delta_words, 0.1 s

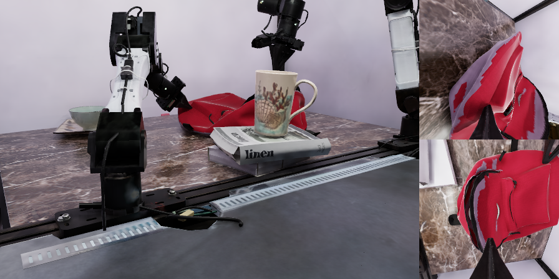R 197 71 1119, -24 97 3, -56 -16 82, 0. L -69 196 1188, 63 58 52, 65 -76 6, 0. Camera 269, 0 25 97, 100 1 0

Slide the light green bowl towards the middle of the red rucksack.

R right 2 down 3 near 3 tipnear 1 tipright 1 open 1 L right 18 up 14 near 27 cw 8 tipleft 1
